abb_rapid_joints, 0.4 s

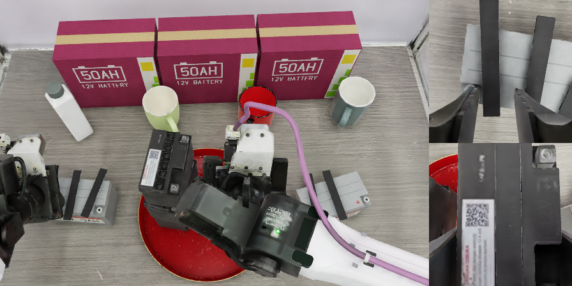R joints 65 88 81 -56 50 54, 241 -43 230, 82 -5 -57, -4 -100 3, 71. L joints 8 57 38 -31 2 3, 253 335 113, 63 5 -77, 8 -100 0, 33. Camera 1 0 858, 45 1 -89, 0 -100 -1
T_ROB_R: MoveAbsJ [65.2,87.8,81.1,-55.6,50.4,54.0], vmax, fine, tool0;
T_ROB_R: g_MoveTo 71.2;
T_ROB_L: MoveAbsJ [7.6,56.8,37.7,-31.1,2.0,2.5], vmax, fine, tool0;
T_ROB_L: g_MoveTo 33.3;

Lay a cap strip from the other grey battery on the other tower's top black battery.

T_ROB_R: MoveAbsJ [65.2,87.7,81.3,-55.3,50.6,53.8], vmax, fine, tool0;
T_ROB_R: g_MoveTo 54.5;
T_ROB_L: MoveAbsJ [8.1,55.6,38.8,-25.3,1.6,2.2], vmax, fine, tool0;
T_ROB_L: g_MoveTo 33.7;
